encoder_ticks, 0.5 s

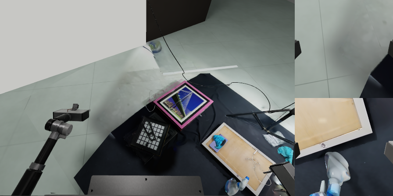R joints 74 -58 -60 -75 42 75 39, 274 -706 204, 10 4 -99, -95 -29 -10, 81. L joints -82 -88 104 -108 13 56 -15, 634 408 362, 72 1 -70, -2 -100 -3, 82. Torso joints 172. Base. Camera 147 0 1107, 62 0 -78, 0 -100 1
2885,1390,1363,1189,2521,2906,2487,81,1115,1047,3231,820,2194,2682,1876,82,172,0,0,2048

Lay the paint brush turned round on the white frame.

2739,1133,1523,1309,2460,2649,2204,82,1115,1047,3231,820,2194,2682,1876,82,172,0,0,2048
